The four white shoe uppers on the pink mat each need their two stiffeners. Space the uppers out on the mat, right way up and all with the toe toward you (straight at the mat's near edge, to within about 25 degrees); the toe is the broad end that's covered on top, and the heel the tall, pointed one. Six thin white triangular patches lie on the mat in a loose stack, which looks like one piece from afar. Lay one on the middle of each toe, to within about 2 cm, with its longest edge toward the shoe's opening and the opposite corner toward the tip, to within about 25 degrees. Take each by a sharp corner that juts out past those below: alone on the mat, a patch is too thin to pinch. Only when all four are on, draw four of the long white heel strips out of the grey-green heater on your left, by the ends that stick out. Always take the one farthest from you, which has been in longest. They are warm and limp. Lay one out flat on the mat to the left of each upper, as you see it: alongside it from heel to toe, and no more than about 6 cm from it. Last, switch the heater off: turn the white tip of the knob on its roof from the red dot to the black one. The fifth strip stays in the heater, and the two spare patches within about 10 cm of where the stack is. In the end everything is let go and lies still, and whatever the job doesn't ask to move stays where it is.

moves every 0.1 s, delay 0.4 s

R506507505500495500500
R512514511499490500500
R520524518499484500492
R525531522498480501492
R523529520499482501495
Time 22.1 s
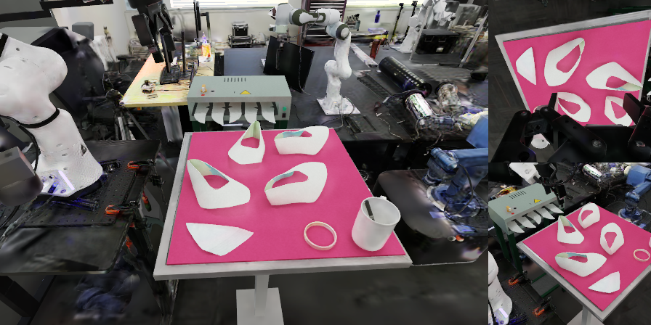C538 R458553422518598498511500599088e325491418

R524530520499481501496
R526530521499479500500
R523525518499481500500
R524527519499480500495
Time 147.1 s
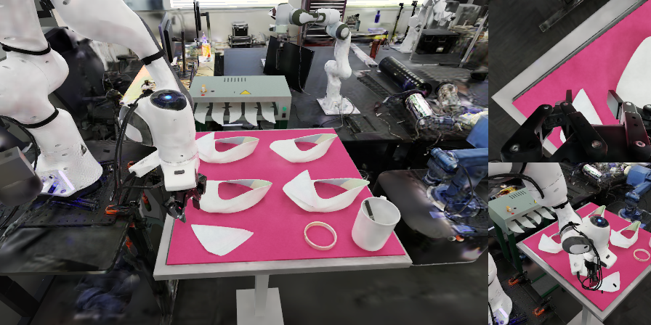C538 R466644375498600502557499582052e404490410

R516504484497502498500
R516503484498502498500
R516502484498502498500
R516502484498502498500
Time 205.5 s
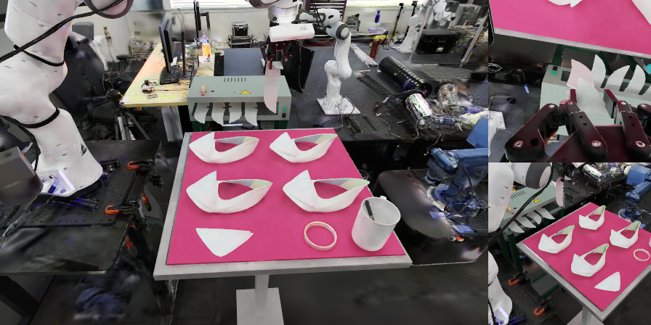C538 R535585499499597525402504481042e428509429

hold
hold
hold
hold
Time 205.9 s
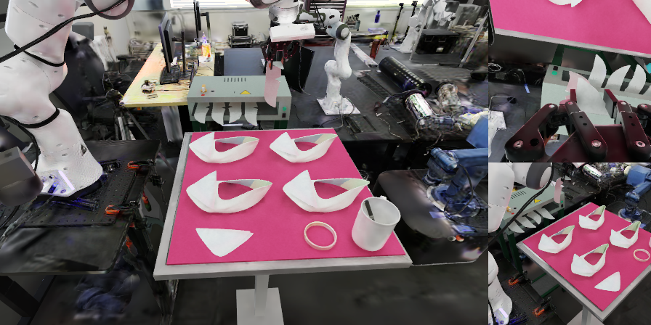C538 R536585499499597526402504482042e429510429

hold
hold
hold
R495500491499505501490
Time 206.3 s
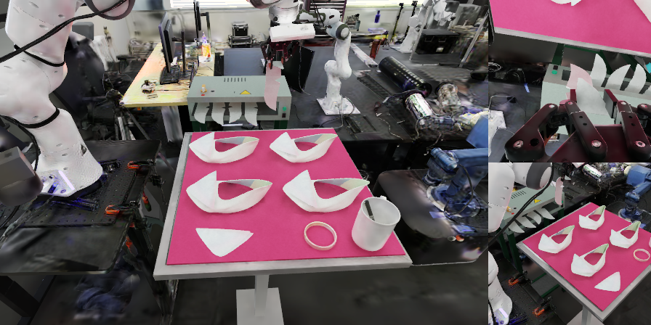C538 R536585500499597526402504481042e429510429

R491499483498509502490
R484498471496516504490
R476498459495521506490
R469496451494524506490
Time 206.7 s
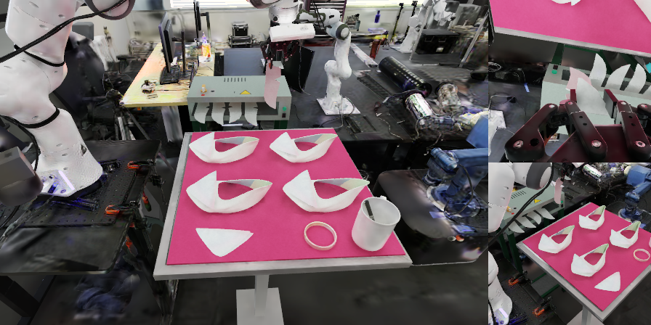C538 R535585500499597526402504482042e429510429

R465495447493526506490
R463495446493527505490
R462496446493528505490
R462497447493528504490
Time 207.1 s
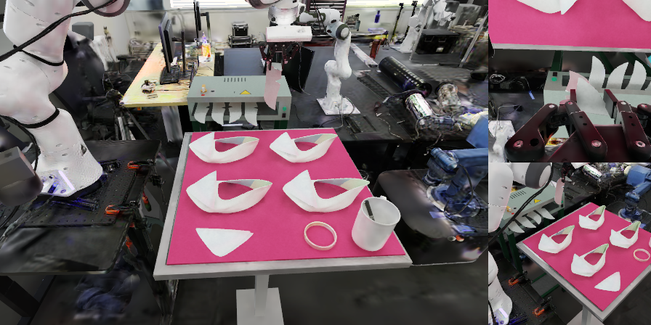C538 R533585493497597524400498499042e426506427

R462498447493528503490
R463498448493528503490
R464498448493528502490
R465498449494528501490
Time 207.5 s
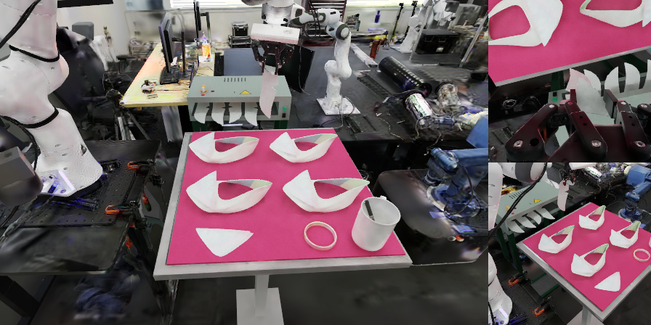C538 R526583480495598519404491526042e418499424

R465499449494528501490
R465499450494528501490
R465499450494529500490
R465499451494529500490
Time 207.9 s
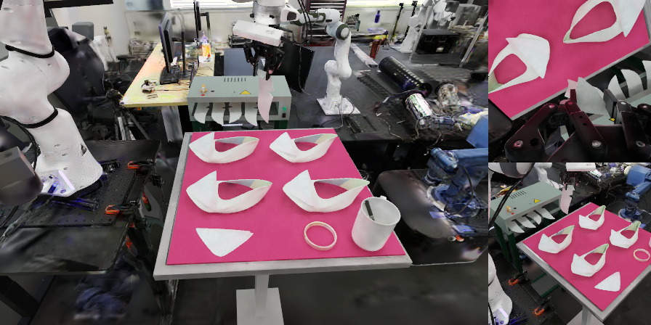C538 R518582467494599513415488551042e409492423

R465498451494528499490
R466498452494528499490
R466499452493528499490
R466499452493528498490
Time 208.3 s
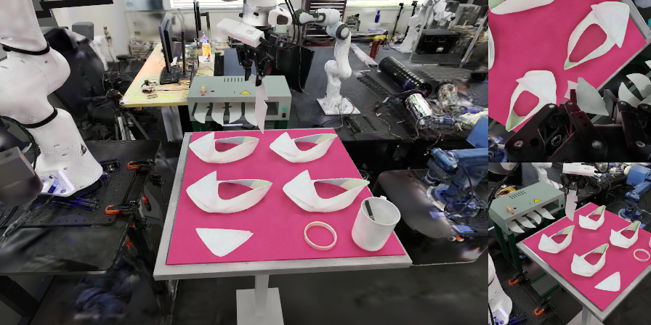C538 R510582454493599508432489573042e401488421

R466500451493528498490
R472514456493524498490
R478528461493520497490
R485531471494514497490
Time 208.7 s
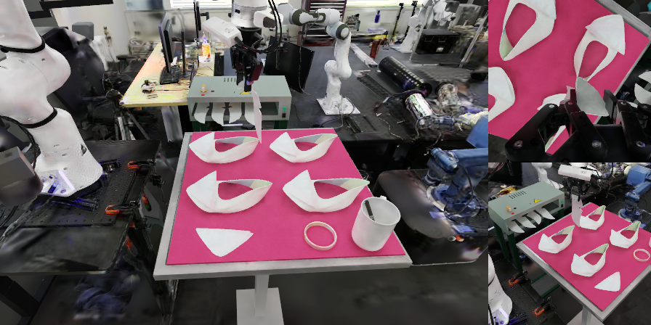C538 R503581442492600505455492589042e393485421

R489539480495508497490
R492543486496504497490
R495540489497502497490
R488542490497501497490
